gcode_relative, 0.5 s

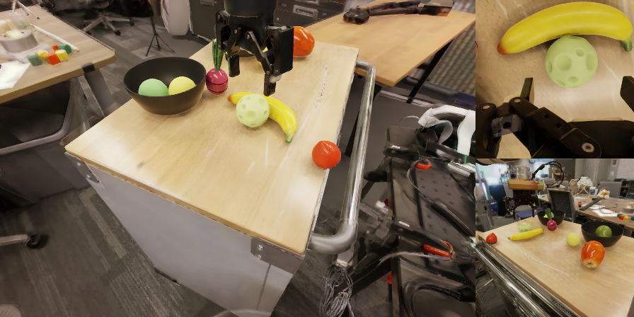R 537 94 87, -4 1 -100, -90 44 4, 87. Camera 407 443 300, 27 -62 -73, -91 -40 0

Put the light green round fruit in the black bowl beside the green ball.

G91 G1 X-6.5 Y-0.8 Z-3.7 A0.0 B0.1 C2.2 S87.2
